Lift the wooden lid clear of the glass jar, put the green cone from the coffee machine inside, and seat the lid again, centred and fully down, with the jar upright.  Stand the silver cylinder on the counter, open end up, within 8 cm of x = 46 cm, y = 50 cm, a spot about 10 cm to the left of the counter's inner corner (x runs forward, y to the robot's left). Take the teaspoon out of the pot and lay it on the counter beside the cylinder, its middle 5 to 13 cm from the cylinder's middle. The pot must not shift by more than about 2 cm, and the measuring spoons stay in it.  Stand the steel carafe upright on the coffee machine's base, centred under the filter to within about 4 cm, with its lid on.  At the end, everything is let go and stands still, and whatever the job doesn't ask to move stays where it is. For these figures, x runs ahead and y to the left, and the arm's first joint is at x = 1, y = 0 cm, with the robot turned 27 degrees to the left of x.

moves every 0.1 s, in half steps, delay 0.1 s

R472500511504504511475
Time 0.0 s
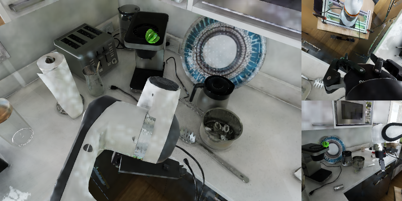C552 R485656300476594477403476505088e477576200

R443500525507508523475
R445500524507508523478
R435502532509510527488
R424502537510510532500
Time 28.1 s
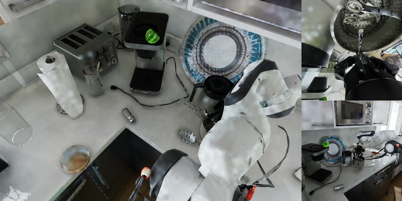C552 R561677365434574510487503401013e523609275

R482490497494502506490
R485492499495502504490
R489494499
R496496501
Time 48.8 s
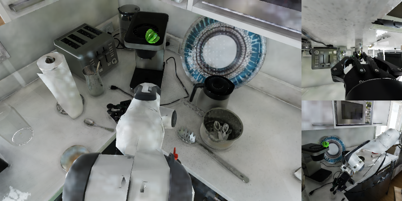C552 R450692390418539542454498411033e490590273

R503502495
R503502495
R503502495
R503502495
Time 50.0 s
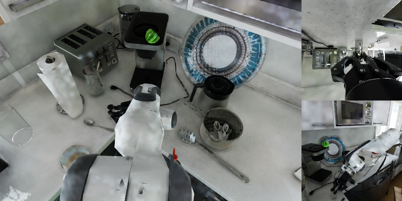C552 R450693389419540543453499412033e489589272

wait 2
R497500499500498500525
R497500499500498500525
R525482486499502498525
R553462475499506496517
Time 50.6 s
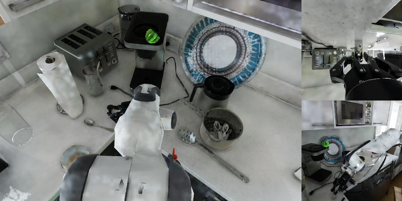C552 R450693389419540542453498412051e489588270

R584436469493516492508
R604416464487524487500
R598414473481532485500
R584420481478538484500
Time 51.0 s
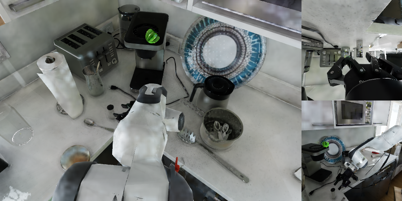C552 R464686386426546549444498417059e488584263

R568430491474540483500
R561440495472542484500
R559446502472542484500
R558448504472544484500
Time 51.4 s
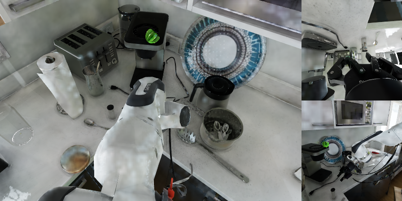C552 R475677386443559557427496431059e484578253

R559448506472544484500
R559448508472544484500
R562452509474546485500
R563454511477548486500
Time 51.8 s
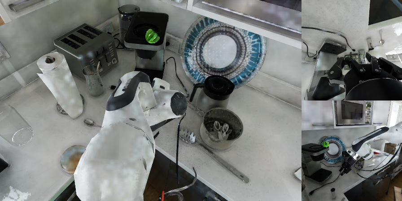C552 R484671387460571558415495447059e481576248

R563460513478550490500
R563466513480550492500
R564472515483552493500
R566478515484554495500
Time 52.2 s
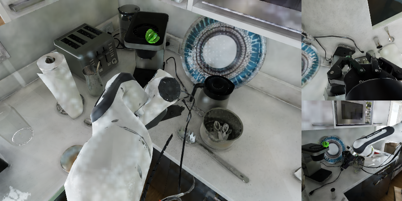C552 R493666387479579557405497469059e480575245

R566484516487556498500
R567490518489556499500
R569496520492556501500
R569502520494558502500
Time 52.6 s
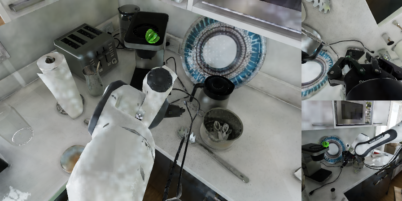C552 R503664388498584554400499498059e481575245

R571510523497558503500
R569516526499558503500
R570518528499558503500
R571520530499558503500
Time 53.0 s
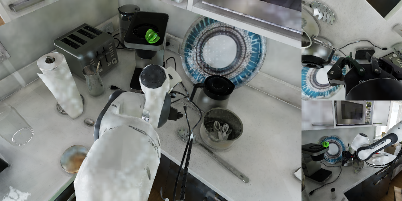C552 R511665387513585551403500525059e482576246

R571518530499558503500
R571518530497560503500
R572518527494560502500
R572518527494560502500
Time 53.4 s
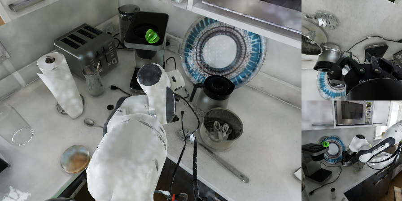C552 R519668389525585546414498550059e484577251

R572516529494560502500
R572516529494560500500
R572514534496560499500
R570512536496562499500
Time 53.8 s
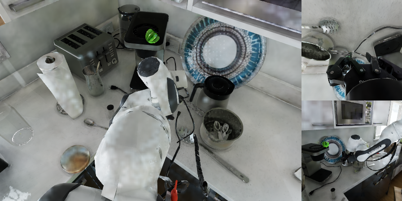C552 R526670390533587538428498569059e485579256

R570512541496562499500
R569510543496562499500
R568508547496562499500
R568508549496562499500
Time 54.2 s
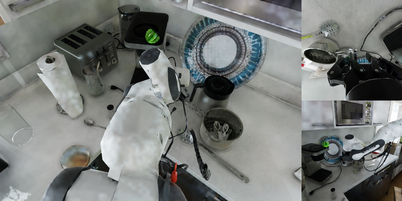C552 R534671393541588524453497588059e486584265

R553508542496546499500
R549508541496542499500
R543510536496540501500
R540508533497540503500
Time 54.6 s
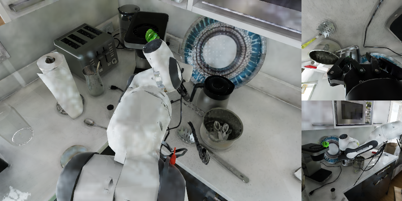C552 R540672398545588515471499596059e487590273

R530508528499532503500
R527508525499530503500
R526508521497528503500
R525508519497530503500
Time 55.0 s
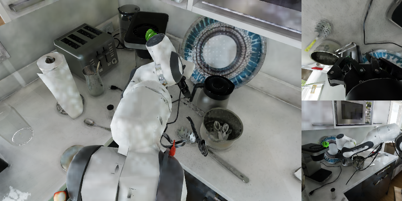C552 R543672400546588510482499598059e488594278

R527508519497530503500
R526510521497530503500
R523510518497526503500
R518510515499520503500
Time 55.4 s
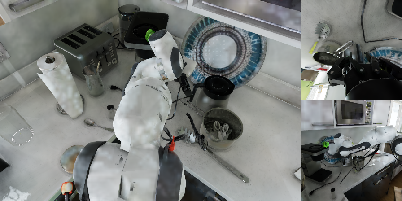C552 R546672402546589505492499600059e488598282

R514510510499514503500
R510508505499512503500
R509506501497512503500
R508506499497512503500
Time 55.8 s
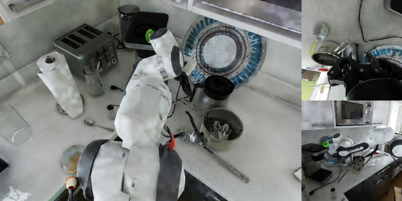C552 R546673403546589504494499600059e489601284

R509504503499508503500
R508500506
R506496504
R503494503
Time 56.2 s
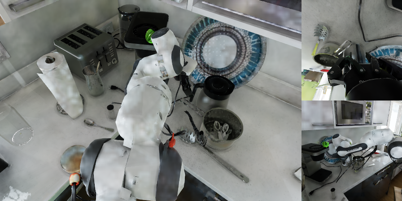C552 R547674403546589501498500600059e489603286

R503496501
hold
hold
hold
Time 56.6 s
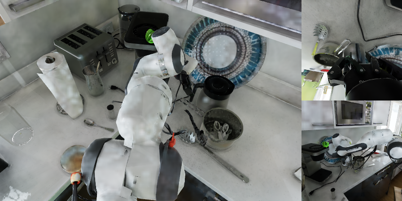C552 R548673404546589501498500600059e489603287

hold
hold
hold
hold
hold
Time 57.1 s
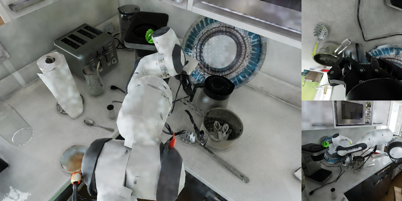C552 R548673404545589501498500600059e490603287

hold
hold
R518498505506508498500
R532498509512514498500
R533498510512514498500
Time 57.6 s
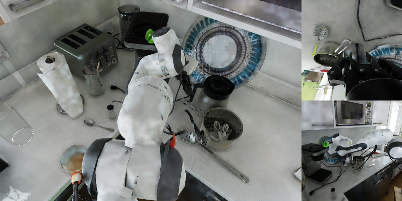C552 R549673403545589501500499600059e490603287

R538498513512512498500
R537498516510508499500
R535498518510506497500
R533498517508504498500
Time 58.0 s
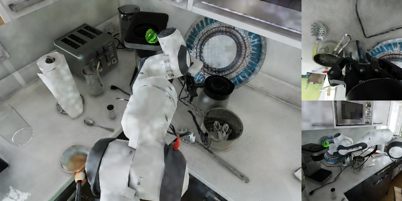C552 R554673403545589501505496600059e492604287

R526498517508504498500
R524498517506502498500
R524496517506502498500
R526496517
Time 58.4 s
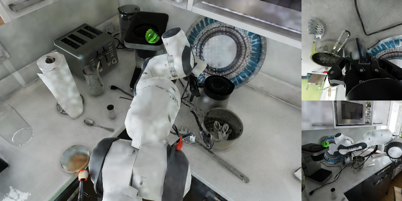C552 R557673403545589502506495600059e493605287

R524496515
R518498515
R511498515
R509496516
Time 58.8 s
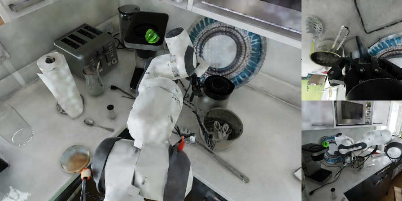C552 R559673403545590502508494600059e494605287

R507496515
R507496515
R506496513
R505498509
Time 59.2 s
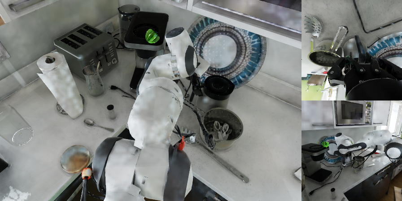C552 R559673404545589503508493599059e494606288

R502500506
hold
hold
hold
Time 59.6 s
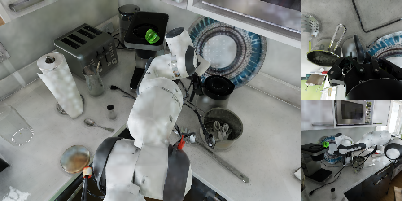C552 R560673405546589503507493600059e494607288

hold
hold
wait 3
R499498498500500500460
R499498498500500500460
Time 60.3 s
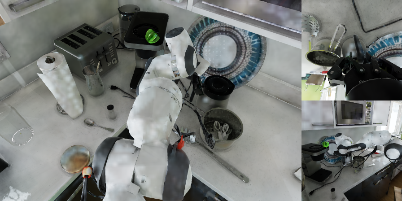C552 R560673405546589503506493600057e494607288

R497498499500500500460
R497498499500500500460
R497498499500500500465
R497498499500500500475
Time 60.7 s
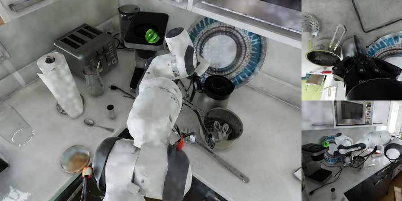C552 R560673405546589503506493600024e494607288

R499496498500500500477
R499496498500500500477
R496488501499500496477
R492480502500498494490
R489472506499498492490
R487464506499498490490
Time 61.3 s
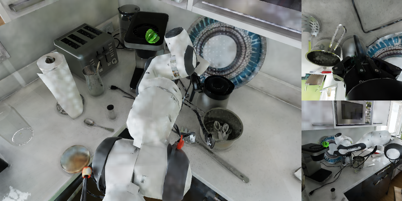C552 R559673406546589504505493600024e493607288

R493464504499498490490
R502464499499500490490
R510464497499502490490
R513466496499502490490
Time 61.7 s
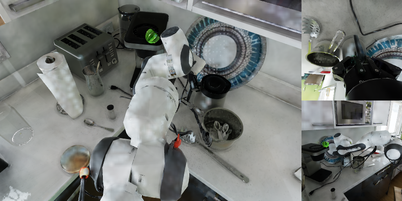C552 R556673407546589504504493600024e492607289

R513466496499502490490
R513466496499502490490
R513466496499502490490
R510470497500502494490
R506478498
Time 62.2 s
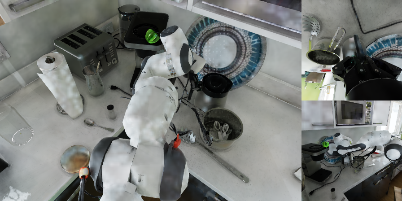C552 R557671407548587504504494600024e492607289

R501488497
hold
hold
R500506500
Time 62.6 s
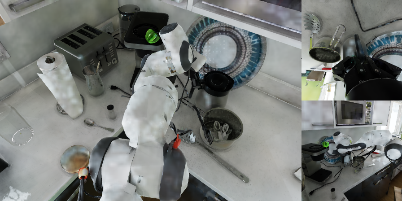C552 R558668406549587504504493600024e492606288

R500506500
R500506500
R500506500
R500506500
R500506500
R500504500
hold
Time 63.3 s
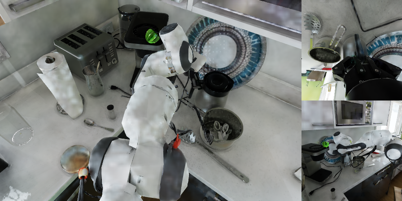C552 R558668406549587503505494600024e492606288

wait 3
R483490499500486500490
R466478498499474498490
R450466495497462499490
R439456488496454499490
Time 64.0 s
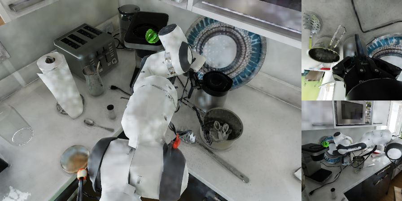C552 R555668407550587507498493600024e491604286

R435450481496452499490
R436450477496450499490
R440456475496450499490
R442460477496448499490
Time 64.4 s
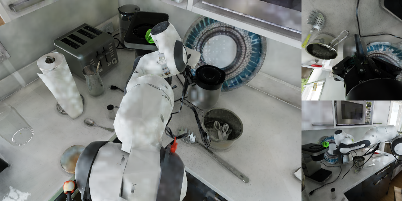C552 R547661407547587516477495597024e489596280

R448466481496448499490
R453468484497448499490
R461472489498448501490
R466474492501450502490
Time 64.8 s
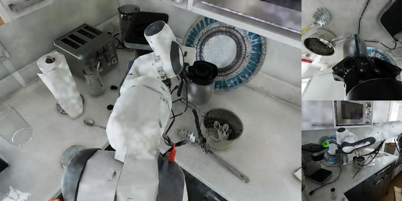C552 R540657405544587524455498589024e487590273

R469476495501450504490
R470478497501450504490
R468478500504450505490
R467476502504450505490
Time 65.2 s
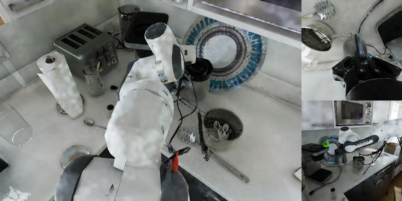C552 R537655405538587531436500577024e488587269

R467476502504450505490
R466474500506450504490
R466478498506450504490
R465480496506450504490
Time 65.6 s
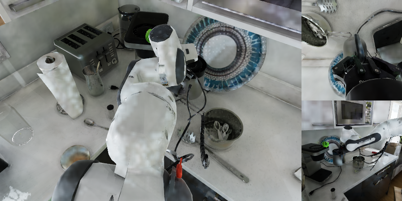C552 R533654405529588538420500560024e488585265

R462486493508450504490
R462490491508450504490
R463492489508454504490
R467492488508460504490
